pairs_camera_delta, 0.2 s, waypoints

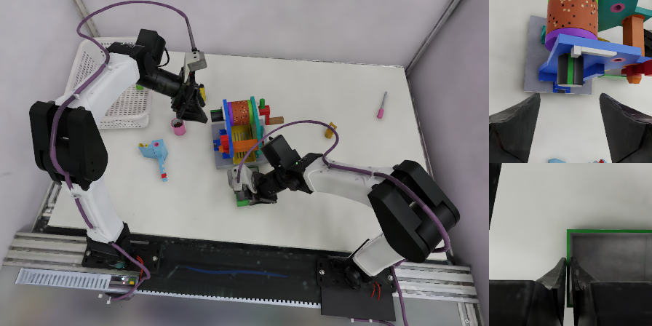R 16 107 845, -71 43 57, -16 -87 46, 5. L -112 -144 811, 84 25 48, 18 70 -69, 67. Camera 829, 1 -46 -89

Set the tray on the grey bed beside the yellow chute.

R: position x=-2 y=-13 z=+4 rotation rx=+0.5 ry=-0.3 rz=+0.9 grip=-5 | L: position x=+0 y=+0 z=+0 grip=+1
